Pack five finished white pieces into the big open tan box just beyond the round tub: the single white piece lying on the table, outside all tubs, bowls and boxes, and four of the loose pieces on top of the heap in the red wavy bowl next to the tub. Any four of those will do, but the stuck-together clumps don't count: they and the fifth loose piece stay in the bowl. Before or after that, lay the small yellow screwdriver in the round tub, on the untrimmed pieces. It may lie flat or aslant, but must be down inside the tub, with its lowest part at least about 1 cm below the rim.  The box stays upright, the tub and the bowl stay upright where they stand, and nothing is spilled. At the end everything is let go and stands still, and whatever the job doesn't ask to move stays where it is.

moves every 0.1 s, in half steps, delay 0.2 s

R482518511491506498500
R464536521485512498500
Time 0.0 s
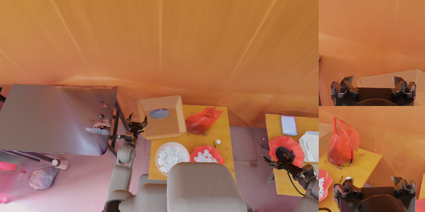C564 R653784310465559573590498544088e619739187 L463785374518527595598497482089e433777214

R435554533479514498500
R424568540472518498500
R418562542474516497500
R426554540476516496500e512506521
R439544534480512497500e549452517
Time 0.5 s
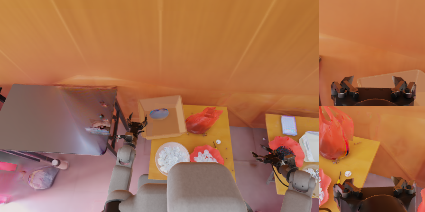C564 R642797317478573565595503530088e619739187 L463785374518527595598497482089e433777214

R447536526485508498500
R449552517479512498500
R441562519474514497500e597382591
R438564522474512495500e577416617
R438564522474514495500
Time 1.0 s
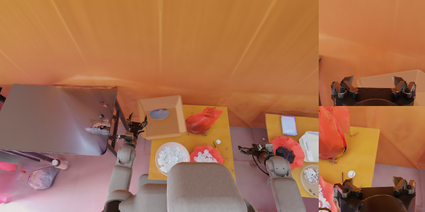C564 R629809326488583554599505514088e633724197 L463785374518527595598497482089e433777214

R450548522479512498500
R460534522485508498500e522482591
R474530520489508497500e510498572
R478528517489506497500
R477526515489506499500
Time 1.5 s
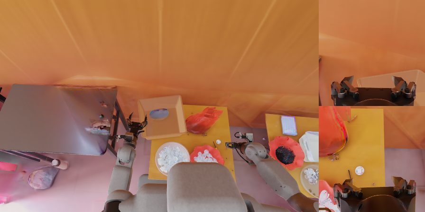C564 R616821331495592539600505502088e645714223 L463785374518527595598497482089e433777214

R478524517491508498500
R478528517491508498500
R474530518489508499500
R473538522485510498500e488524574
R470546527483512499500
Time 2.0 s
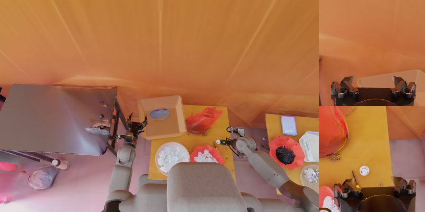C564 R609829335499596529600503494088e644720237 L463785374518527595598497482089e433777214

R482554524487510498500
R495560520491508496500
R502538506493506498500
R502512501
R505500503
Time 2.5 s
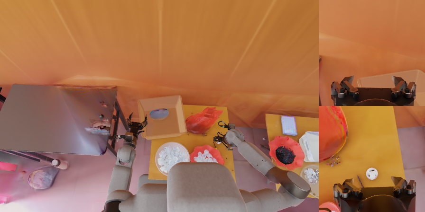C564 R604842340503598518599500485088e639729253 L463785374518527595598497482089e433777214

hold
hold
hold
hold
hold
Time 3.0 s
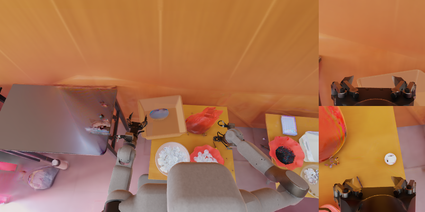C564 R604842340503598517599500484088e639729254 L463785374518527595598497482089e433777214

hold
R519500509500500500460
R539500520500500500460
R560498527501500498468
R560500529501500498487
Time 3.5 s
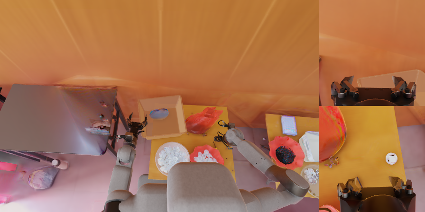C564 R606842341502599517599501485067e639728255 L463785374518527595598497482089e433777214

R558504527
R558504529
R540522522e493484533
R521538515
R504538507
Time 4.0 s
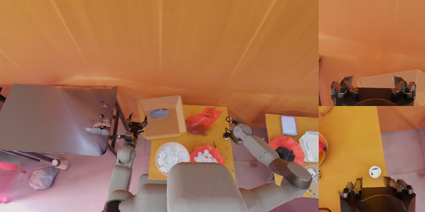C564 R619844348503598518599500485045e639721261 L463785374518527595598497482089e433777214

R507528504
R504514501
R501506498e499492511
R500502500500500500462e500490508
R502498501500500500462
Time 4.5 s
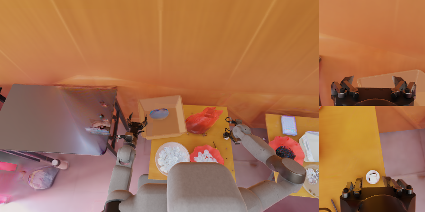C564 R620850350503598517599500485045e637723266 L463785374518527595598497482089e433777214

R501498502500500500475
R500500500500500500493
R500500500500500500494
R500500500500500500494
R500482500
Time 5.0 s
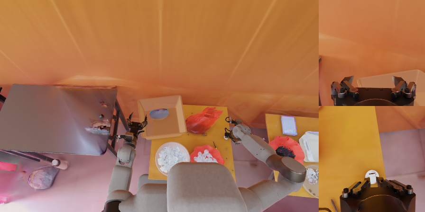C564 R620850350503598517599500485014e638721267 L463785374518527595598497482089e433777214

R500464500
R499444502
R497436503
R495458505e510470497
R495486504e502484506
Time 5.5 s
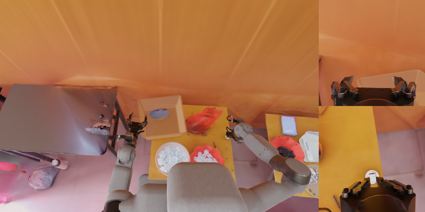C564 R621843349503599517599499484014e639718265 L463785374518527595598497482089e433777214

hold
hold
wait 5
R498472499
R495442497
R468414490502500501490
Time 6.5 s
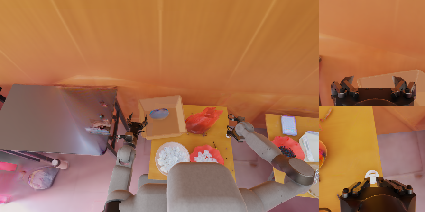C564 R620838349503598517599500484014e641714264 L463785374518527595598497482089e433777214

R440404478
R402428461503494503490
R381450455505494503490
R371470449
R369474456501496504490
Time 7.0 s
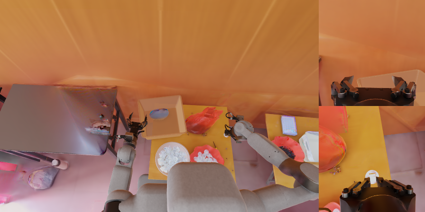C564 R607820344503598519599500484014e644706259 L463785374518527595598497482089e433777214

R365472470501494504490
R367472480
R364470497503496503490
R367470507503496503490
R371468522
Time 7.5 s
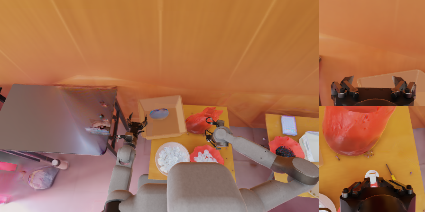C564 R574813335501598520599502485014e640710268 L463785374518527595598497482089e433777214

R375468536502498501490
R385470556504498501490e426534590
R390472567e418526586
R400474580503500503490
R408472593
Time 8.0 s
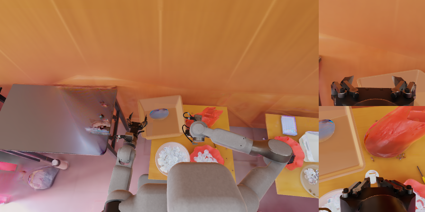C564 R541806343499598521599504488014e623717290 L463785374518527595598497482089e433777214

R422494599
R425516602504500501490
R452564588e426516538
R471600573e434528523
R494624552499502498490
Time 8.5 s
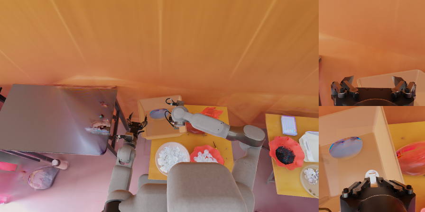C564 R517805366496597524599507490014e601721307 L463785374518527595598497482089e433777214

R499630540
R507630531500500500490
R504624530e451560489
R509594523e457548489
R504568513
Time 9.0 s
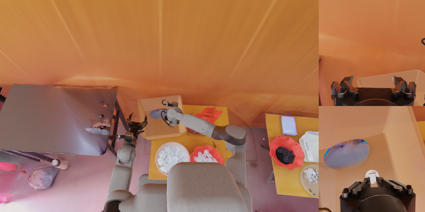C564 R512832377494597525599508491014e588730310 L463785374518527595598497482089e433777214

R506530513502502499528
R507512502499502498528
R504502501499500498522
R502500499500500500506
R502500499
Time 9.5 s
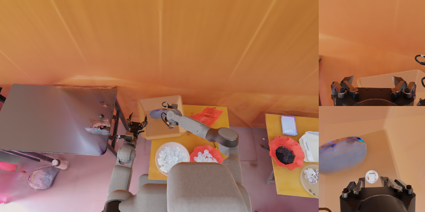C564 R513846381495597525599508490038e581737309 L463785374518527595598497482089e433777214

hold
hold
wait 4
R500472494500504500500
R502442487498508499500
R500402479498512501500
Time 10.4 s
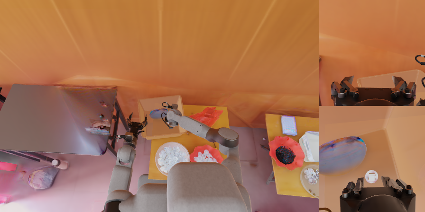C564 R513846381495597525599508490040e581737308 L463785374518527595598497482089e433777214

R499378473498514501500
R500368465498514501500
R503368460499514502500e543468498
R527388442499514502500e561470487
R548408426498516501500
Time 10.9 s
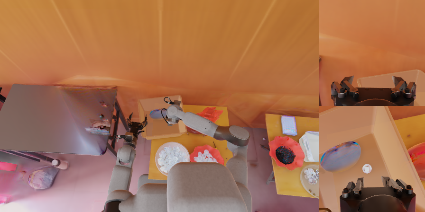C564 R516819373500597523597505475040e592730308 L463785374518527595598497482089e433777214

R568452412496516499500
R577486405496514501500
R590520401496514499500e589480441
R587532403496514499500e584476437
R590536406496516499500
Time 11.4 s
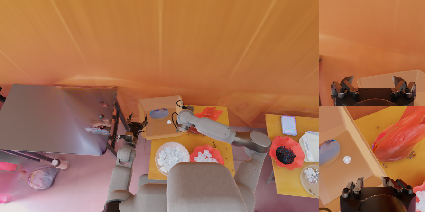C564 R531805355503598520592505461040e610725301 L463785374518527595598497482089e433777214

R590536406496516499500
R591538403496516499500
R589538404496516499500
R591540403494516500500
R589540404494516500500
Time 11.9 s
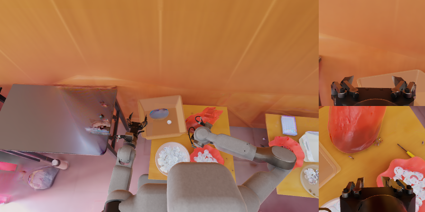C564 R558814330507598516584503445040e631720279 L463785374518527595598497482089e433777214

R589546410496516499500
R585554413494516500500
R558562442494512500500
R534564474498508499500
R516538491
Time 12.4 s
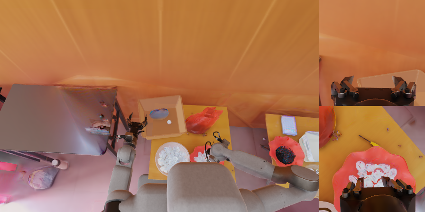C564 R580827309508599511575501434040e643713258 L463785374518527595598497482089e433777214

R509514493
hold
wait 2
R502518501
R502534501
R504536499
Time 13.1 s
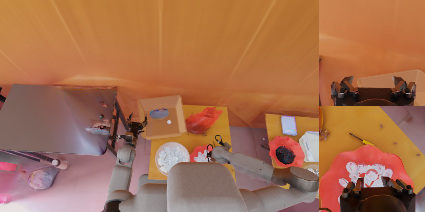C564 R583833307509599511573501432040e643715257 L463785374518527595598497482089e433777214

R504530501
R504524501
R504520501
R504510499
R502504499
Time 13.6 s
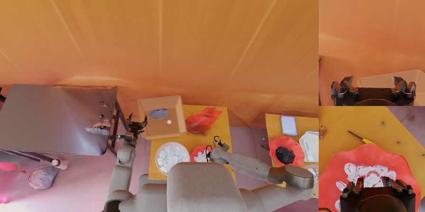C564 R583841307509599511573501432040e641718259 L463785374518527595598497482089e433777214

R501502498498500499483
R501502498498500499483
R500500500500500500489
R500500500500500500492
R500500500500500500492
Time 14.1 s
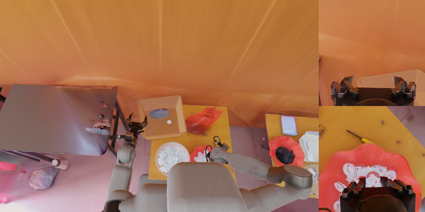C564 R584842307510599510573500432033e641719259 L463785374518527595598497482089e433777214

R500500500500500500492
R500482500
R500464500
R499446502
R497436503
R495458504
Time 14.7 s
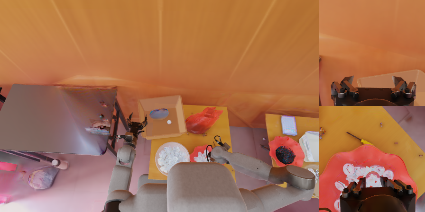C564 R584837307510599510573499432033e642717258 L463785374518527595598497482089e433777214

R493486504e502504491
Re498510494
hold
hold
hold
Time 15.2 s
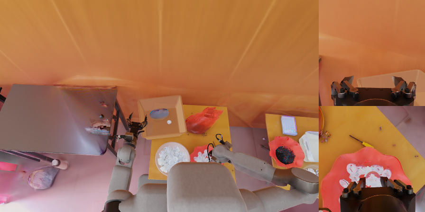C564 R584830307510599510573500432033e643714255 L463785374518527595598497482089e433777214

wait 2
R490476507500496500490
R480450516502492499490
R444438545504486501490
R419440560504482501490
R401448576507482504490
R402456578505482503490
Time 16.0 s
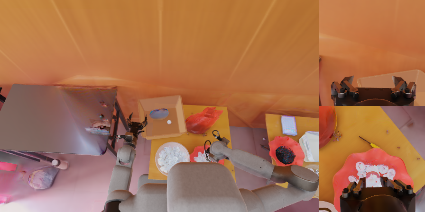C564 R579823310510599510577499436033e642714258 L463785374518527595598497482089e433777214

R402462580504482501490
R401464584506484500490
R402468580504484501490
R403466582504482501490
R405468583504484501490
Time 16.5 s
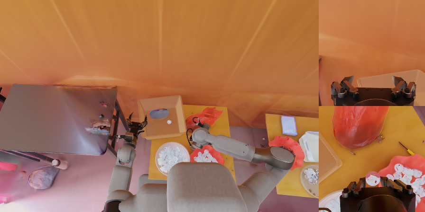C564 R550811332506598517588503452033e627723283 L463785374518527595598497482089e433777214

R405470581504484501490e422478583
R408492585504484501490e418478576
R413512589506484500490
R435558579504484499490
R451588570504484499490
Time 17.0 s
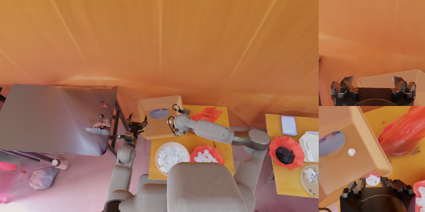C564 R523805352501598521595506468033e607723303 L463785374518527595598497482089e433777214

R481618551501486498490
R494626539502486499490
R505628532501486498490
R504622528501486498490
R506592521500492500490
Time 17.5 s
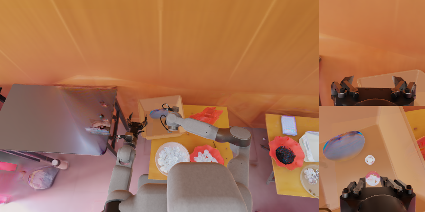C564 R513830367496597525599508485033e592731308 L463785374518527595598497482089e433777214

R511566516e478536488
R508530512501500498514e487524491
R500512500500500500510
R501500502500500500506
hold
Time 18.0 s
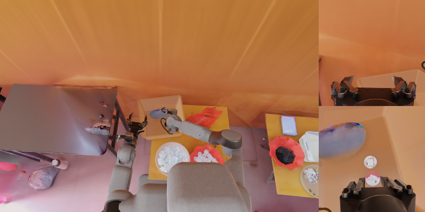C564 R513847371496597525599507491038e586738307 L463785374518527595598497482089e433777214

hold
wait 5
R500474494498498501500
R502448487498496499500
R501410483498490499500
R498390471496486499500
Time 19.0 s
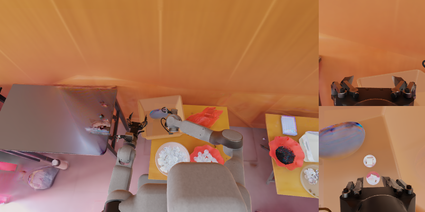C564 R514844370496597524599506491042e587737307 L463785374518527595598497482089e433777214

R499378469496486501500e546458499
R501378460496486499500e544456500
R508390441496486499500
R513400428498486499500
R529456404495486497500
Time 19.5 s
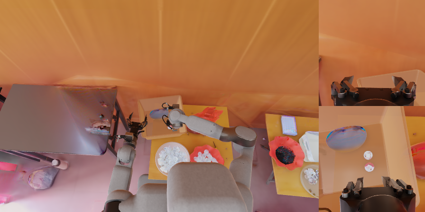C564 R516819363496598519600504500042e597727308 L463785374518527595598497482089e433777214

R533502391496484499500e558472471
R551532381493486498500e564476463
R557530388493486498500
R565532392493486498500
R569534391493486496500
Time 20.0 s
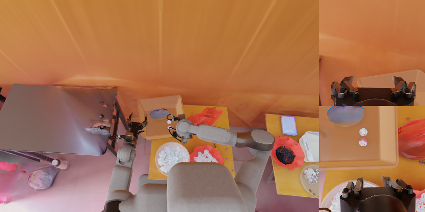C564 R524810340496599515599502512042e612719301 L463785374518527595598497482089e433777214

R576534395493486496500e563480438
R578532401493486498500e564474432
R589530410493486498500
R592532414491486498500
R592540422491488498500
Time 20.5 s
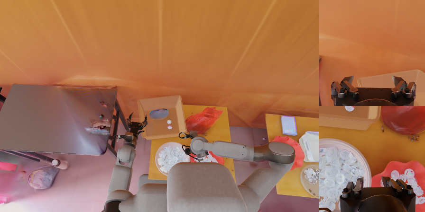C564 R546819313498600509597500525042e630715284 L463785374518527595598497482089e433777214

R588548429493488498500
R555558453495494497500
R520562476495498497500
R504538493e491506519
R505514496e496496509
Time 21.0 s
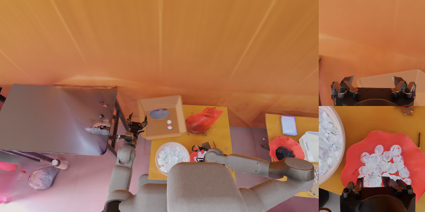C564 R565831299499600504594499534042e640711267 L463785374518527595598497482089e433777214

hold
hold
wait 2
R501516498
R501532498501498502500
R503534495
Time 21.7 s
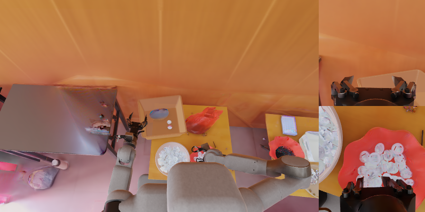C564 R566834299499600504594499534042e639712269 L463785374518527595598497482089e433777214

R503528495e490500522
R501522498e489496526
R502516501
R502510501
hold
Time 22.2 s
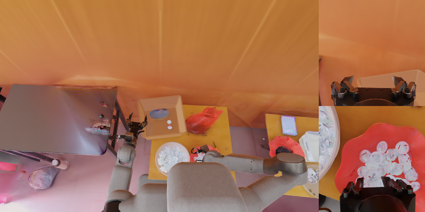C564 R566841298498600504594500535042e637713273 L463785374518527595598497482089e433777214

R502502499498500501482
R500500500498500501482
R500500500499500498488
R500500500500500500492
R498500499500500500492
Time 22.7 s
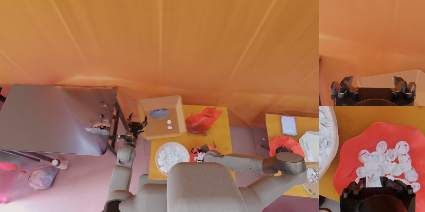C564 R566842298499600503594500535032e637713273 L463785374518527595598497482089e433777214

R500500500500500500492
R498482499
R500464500
R499444504
R499436502
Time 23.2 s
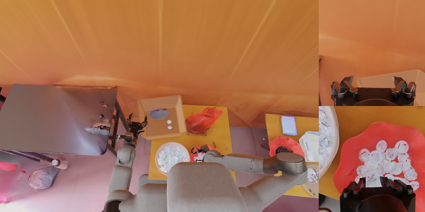C564 R566840298499600503594500535032e637712273 L463785374518527595598497482089e433777214

R497460503e505474496
R497486503e500486506
hold
hold
hold
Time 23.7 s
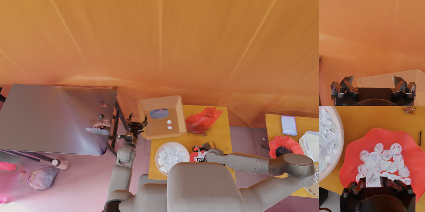C564 R566831298499600503594500535032e639707271 L463785374518527595598497482089e433777214

R491474505500502500490
R484448509502506501490
R448440538507508502490
R420444554507510502490
R400452572507508504490
R402464578507510502490
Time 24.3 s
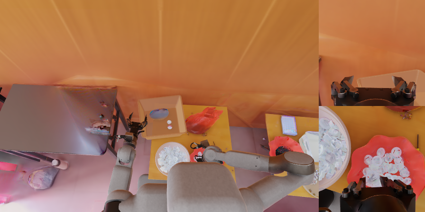C564 R559822302498600505596500530032e637706275 L463785374518527595598497482089e433777214

R407468589507512502490
R410468592507512502490
R418468598509512502490
R419468602509512502490
R426468606507514502490
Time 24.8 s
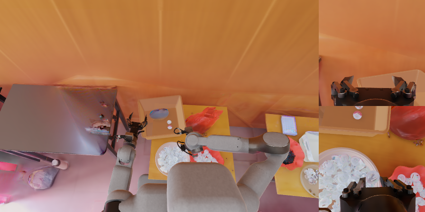C564 R534812321496599510598502520032e620708297 L463785374518527595598497482089e433777214

R430466611507514502490
R440466617507514502490
R442466618507514502490e435510535
R452494618507514502490e437526528
R455522611505514505490
